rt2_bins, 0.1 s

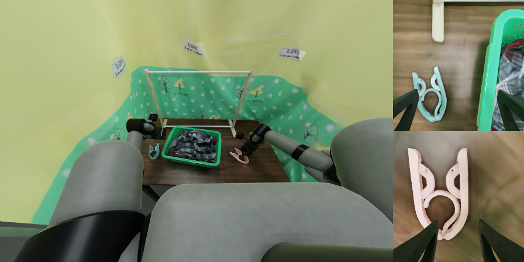R 464 -275 47, 7 6 -100, 62 -78 -1, 46. L 525 292 162, 54 -5 -84, -4 -100 3, 89. Base. Camera 63 58 677, 69 -1 -72, -1 -100 0

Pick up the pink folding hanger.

0 129 129 127 128 128 128 127 128 124 131 128 126 125 0 128 128 128
